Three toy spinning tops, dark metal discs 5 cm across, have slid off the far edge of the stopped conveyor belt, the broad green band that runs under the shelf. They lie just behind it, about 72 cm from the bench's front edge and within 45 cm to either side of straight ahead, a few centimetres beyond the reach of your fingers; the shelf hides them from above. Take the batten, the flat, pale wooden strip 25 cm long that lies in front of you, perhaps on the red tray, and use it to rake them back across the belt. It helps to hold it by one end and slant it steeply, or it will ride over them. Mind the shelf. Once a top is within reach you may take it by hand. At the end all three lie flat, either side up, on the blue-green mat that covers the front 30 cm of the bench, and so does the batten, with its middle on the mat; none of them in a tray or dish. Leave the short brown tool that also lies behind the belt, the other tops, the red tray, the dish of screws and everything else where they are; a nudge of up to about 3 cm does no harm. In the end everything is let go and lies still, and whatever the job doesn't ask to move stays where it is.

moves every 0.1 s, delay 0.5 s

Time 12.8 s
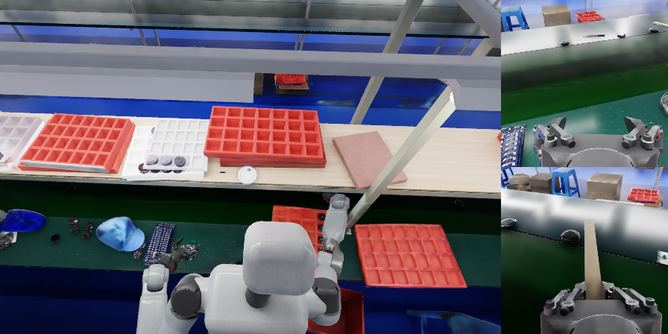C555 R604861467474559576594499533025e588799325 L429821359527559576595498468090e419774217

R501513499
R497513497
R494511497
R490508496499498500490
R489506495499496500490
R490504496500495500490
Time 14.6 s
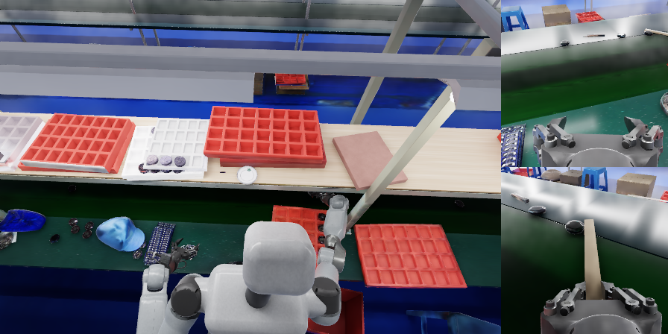C555 R593867464459559570586499552025e591795329 L429821359527559576595498468090e419774217

R484500491499492500490
R481500487500492499490
R479499485500492499490
R477502479500493500490
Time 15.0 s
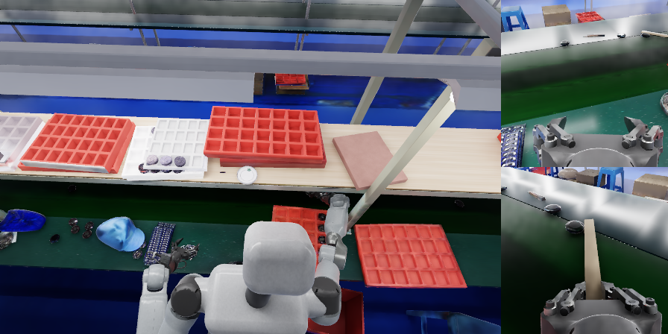C555 R589867462452559565580499561025e592793331 L429821359527559576595498468090e419774217

R475504477499495500490
R474505473499497500490
R472504471
R475506472499498500490
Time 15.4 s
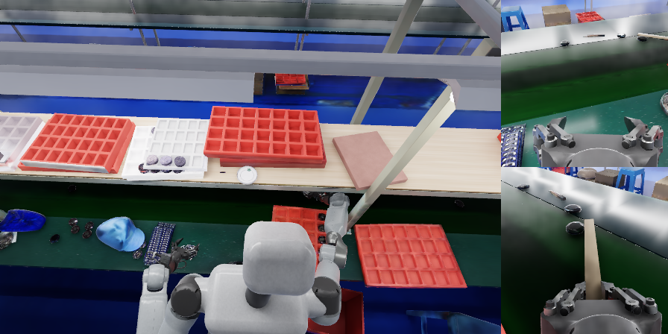C555 R582865458445559559572498569025e592794329 L429821359527559576595498468090e419774217

R477506475
R484506481
R489506486
R496504493
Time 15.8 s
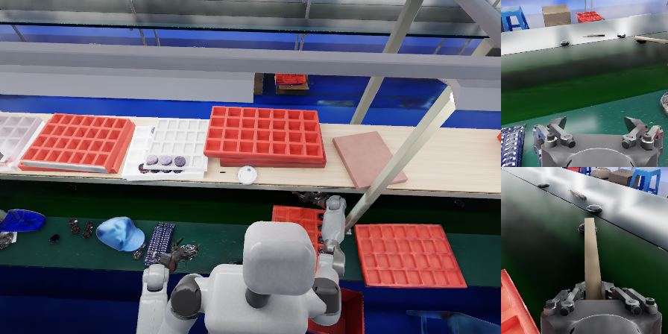C555 R572865449443559557569498572025e590801320 L429821359527559576595498468090e419774217

R498502497
hold
hold
R500502499
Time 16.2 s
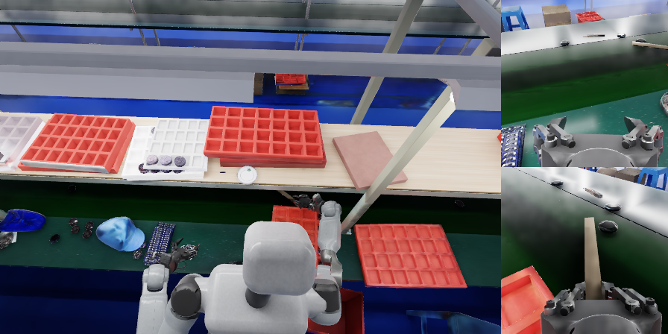C555 R566867442442560555568498573025e587807312 L429821359527559576595498468090e419774217

R500502499
R500502499
R500502499
hold
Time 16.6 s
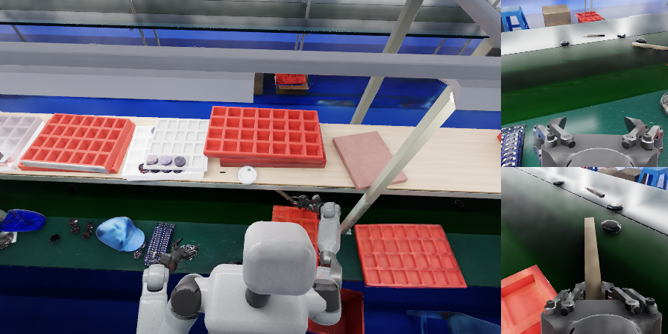C555 R565867441442560555568498573025e587807311 L429821359527559576595498468090e419774217

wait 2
R500496500 L504501504501503502500
R500491500 L508502509503506504500
R496481496503498499490 L516504518507512508463
R492475493506496498490 L523506525509517512464e459497526
R482475482512492495490 L530508531510522515474e450498539
R472475472517487492490 L534510534511525517492
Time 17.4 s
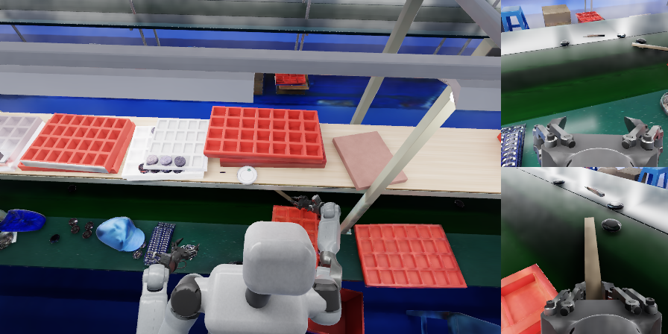C555 R565867441442560555568499573025e587808310 L429821360528559575594499466090e416774219

R463480461522483490490 L534510536512525516500
R457483457525481488490 L534510536512525516500
R455487453524481488490 L533510536512524517500
R454486453524481488490 L532510537512524517500
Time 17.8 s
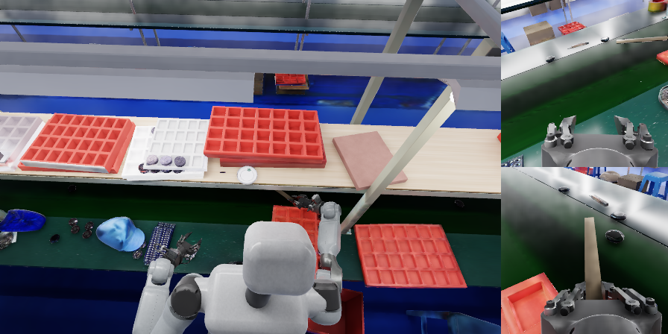C555 R561857439441556558564489576025e587809304 L438823370536555575582520446054e404774229

R459487457522483489490 L532510537512525517500
R462488461520484491490 L531510537512525517500
R473492472514488493490 L531511535511522516500
R482496481508493496490e497500488 L530512535510519514500
